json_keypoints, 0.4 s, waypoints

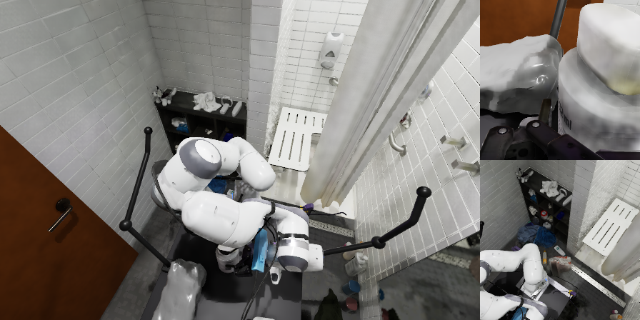R -268 18 574, -4 92 -39, 100 5 0, 88. Camera -521 -84 1424, 64 15 -75, 22 -97 0
{"arm": {"points": [-262.3, -92.8, 620.6, -321.8, 15.1, 574.1, -213.6, 20.3, 574.0]}}

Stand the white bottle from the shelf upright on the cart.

{"arm": {"points": [-261.1, -164.7, 652.9, -319.0, -56.4, 605.3, -210.7, -52.6, 605.6]}}
